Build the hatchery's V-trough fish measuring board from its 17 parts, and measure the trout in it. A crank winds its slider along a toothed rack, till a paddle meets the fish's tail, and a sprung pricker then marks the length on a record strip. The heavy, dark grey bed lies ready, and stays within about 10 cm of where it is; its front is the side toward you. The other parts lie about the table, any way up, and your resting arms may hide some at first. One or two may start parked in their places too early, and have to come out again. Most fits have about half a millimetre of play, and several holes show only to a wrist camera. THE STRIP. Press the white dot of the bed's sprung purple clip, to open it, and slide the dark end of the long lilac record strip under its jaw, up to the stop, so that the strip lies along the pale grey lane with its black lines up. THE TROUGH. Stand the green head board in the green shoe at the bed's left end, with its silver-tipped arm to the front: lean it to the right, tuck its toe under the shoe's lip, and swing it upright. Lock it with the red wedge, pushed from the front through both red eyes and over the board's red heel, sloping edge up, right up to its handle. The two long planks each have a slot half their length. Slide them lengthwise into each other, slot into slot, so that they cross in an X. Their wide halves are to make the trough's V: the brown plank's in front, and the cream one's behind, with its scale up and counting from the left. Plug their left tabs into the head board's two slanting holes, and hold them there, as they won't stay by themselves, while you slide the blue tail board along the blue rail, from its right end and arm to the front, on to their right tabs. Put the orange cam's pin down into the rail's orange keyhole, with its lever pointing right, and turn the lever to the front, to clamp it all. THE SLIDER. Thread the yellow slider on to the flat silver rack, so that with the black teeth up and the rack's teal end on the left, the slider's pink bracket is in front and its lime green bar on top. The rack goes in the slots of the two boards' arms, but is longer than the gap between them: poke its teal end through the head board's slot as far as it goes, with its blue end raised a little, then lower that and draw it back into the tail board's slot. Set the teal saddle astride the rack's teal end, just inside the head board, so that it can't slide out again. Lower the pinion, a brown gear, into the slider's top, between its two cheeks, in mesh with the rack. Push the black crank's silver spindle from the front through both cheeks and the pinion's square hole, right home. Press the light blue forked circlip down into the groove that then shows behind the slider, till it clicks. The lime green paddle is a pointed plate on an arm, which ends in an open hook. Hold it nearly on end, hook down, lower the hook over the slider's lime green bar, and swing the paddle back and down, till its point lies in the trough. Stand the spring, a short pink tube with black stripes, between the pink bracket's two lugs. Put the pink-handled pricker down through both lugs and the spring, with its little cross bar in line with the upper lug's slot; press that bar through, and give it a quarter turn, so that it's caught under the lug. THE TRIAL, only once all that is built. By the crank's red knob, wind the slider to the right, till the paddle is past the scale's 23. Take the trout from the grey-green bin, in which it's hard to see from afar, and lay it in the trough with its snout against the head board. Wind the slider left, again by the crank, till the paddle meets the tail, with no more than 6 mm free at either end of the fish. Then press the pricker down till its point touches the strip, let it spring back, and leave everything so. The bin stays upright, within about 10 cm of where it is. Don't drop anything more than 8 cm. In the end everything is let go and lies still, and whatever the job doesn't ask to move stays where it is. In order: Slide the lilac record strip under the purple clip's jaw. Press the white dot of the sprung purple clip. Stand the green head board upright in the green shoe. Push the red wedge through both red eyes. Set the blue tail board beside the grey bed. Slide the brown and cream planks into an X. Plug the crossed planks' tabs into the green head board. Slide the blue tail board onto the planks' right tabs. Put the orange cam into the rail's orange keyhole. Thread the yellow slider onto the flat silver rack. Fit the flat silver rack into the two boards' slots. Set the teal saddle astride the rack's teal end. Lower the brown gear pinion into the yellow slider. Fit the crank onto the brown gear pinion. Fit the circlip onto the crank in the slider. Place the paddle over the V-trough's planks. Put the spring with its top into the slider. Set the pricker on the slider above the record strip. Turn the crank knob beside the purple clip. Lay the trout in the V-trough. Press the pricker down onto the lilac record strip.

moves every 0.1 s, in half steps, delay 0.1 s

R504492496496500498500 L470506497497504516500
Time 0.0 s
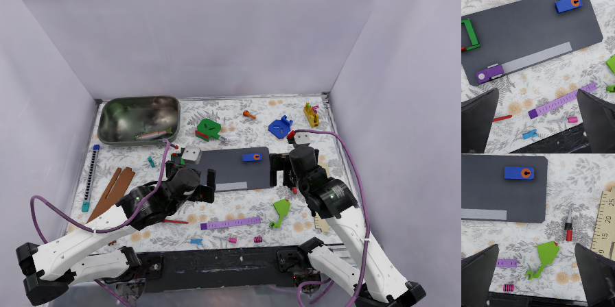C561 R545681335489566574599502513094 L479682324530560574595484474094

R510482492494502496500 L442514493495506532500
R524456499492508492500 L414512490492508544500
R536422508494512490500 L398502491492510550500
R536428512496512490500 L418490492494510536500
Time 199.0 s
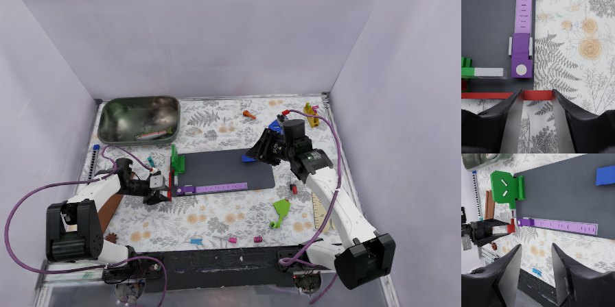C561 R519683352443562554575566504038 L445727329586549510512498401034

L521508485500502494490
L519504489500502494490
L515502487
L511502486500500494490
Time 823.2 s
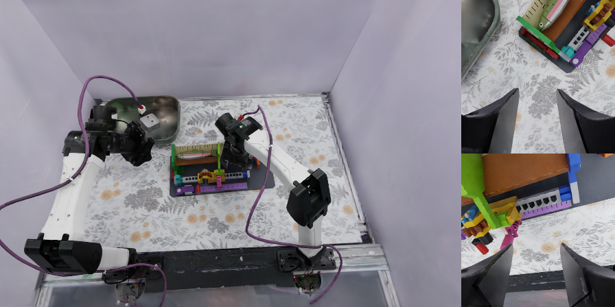C561 R507706351498598521597507477059 L434680349543577547569505428045

R562434507507502526500
R556436509509502526500
R552436508511502529500
R546434508513502529500
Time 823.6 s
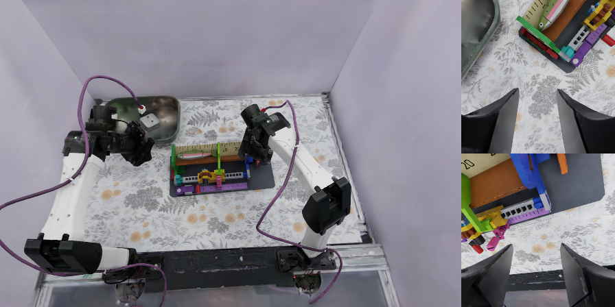C561 R522699355494596526595514471059 L434680349543577547569505428045

R526444503511498525500
R518448499511498523500
R510456496509496520500
R512460495509498518500
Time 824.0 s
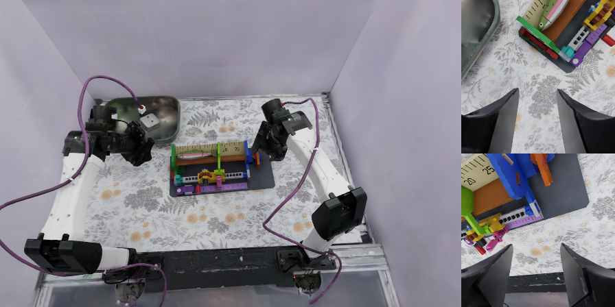C561 R531694357490595531592521468059 L434680349543577547569505428045

R512458497509500518500
R504458496511498517500
R498460496509496516500
R494464496509496516500
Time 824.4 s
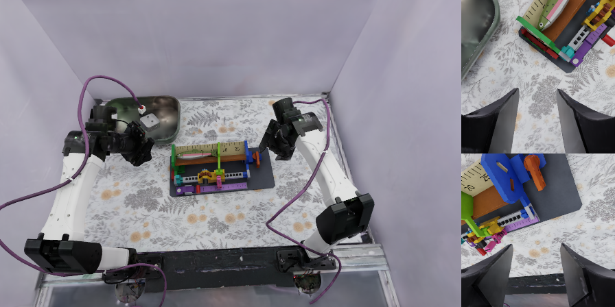C561 R536692358489593534591523465059 L434680349543577547569505428045

R494466496507496516500
R494466496507496516500
R494464496509496516500
R488466493507494514500
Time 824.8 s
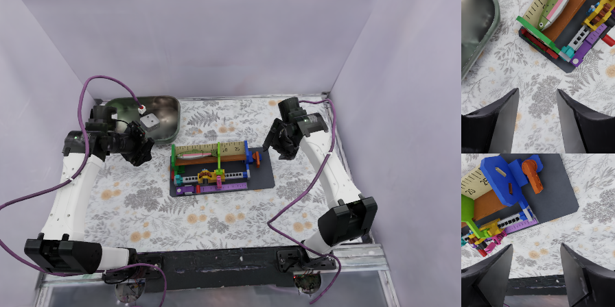C561 R539691358489593536590525464059 L434680349543577547569505428045

R482468493507494514500
R478470493505492514500
R476472493505494514500
R476472493505494514500
R478472493505494514500
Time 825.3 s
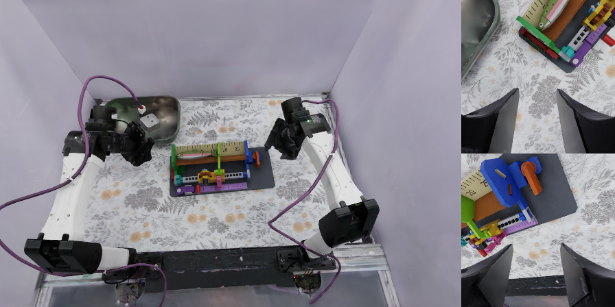C561 R540690358488592537590526464059 L434680349543577547569505428045

R480472495505494512500
R484478497504496510500
R490486500504498506500
R494492504
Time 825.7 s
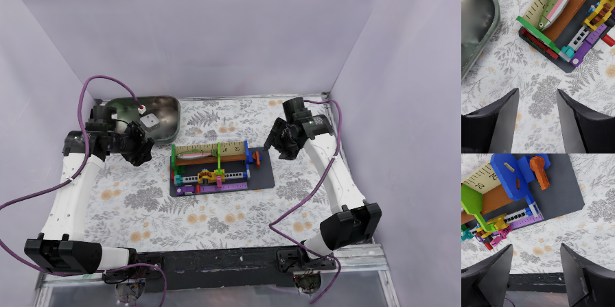C561 R538687357483591538589531466059 L434680349543577547569505428045

R496492504
R498494504
R500494504
R500494504
R500496502
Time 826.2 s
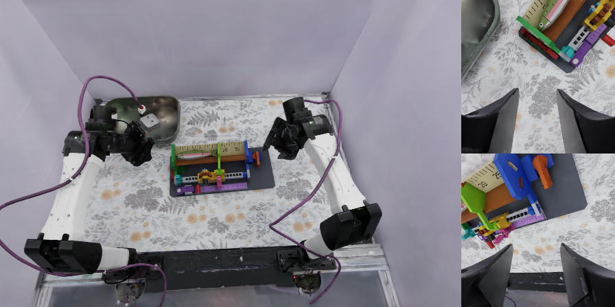C561 R538687357482591538589532467059 L434680349543577547569505428045

hold
hold
hold
hold
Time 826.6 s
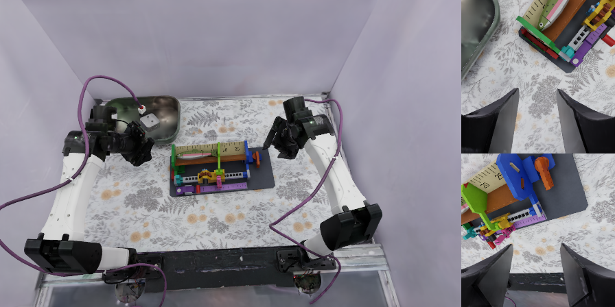C561 R537686357481590539589532467059 L434680349543577547569505428045

hold
hold
hold
hold
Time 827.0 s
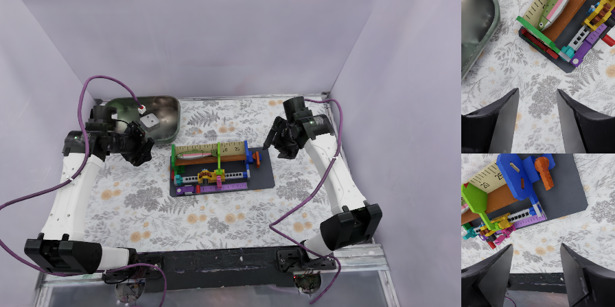C561 R537686357481590539589533467059 L434680349543577547569505428045

hold
hold
hold
hold
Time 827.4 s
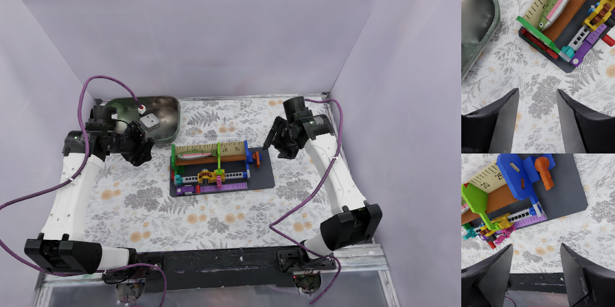C561 R537686357481590539589533467059 L434680349543577547569505428045

hold
hold
hold
hold
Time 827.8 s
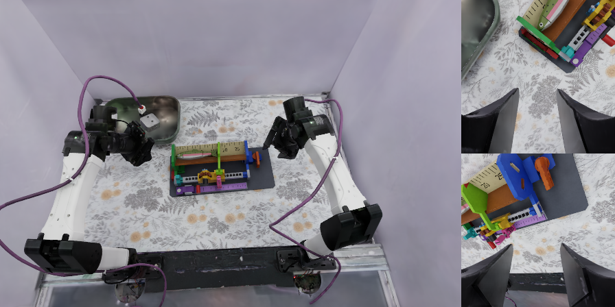C561 R537686357481590539589533467059 L434680349543577547569505428045

done
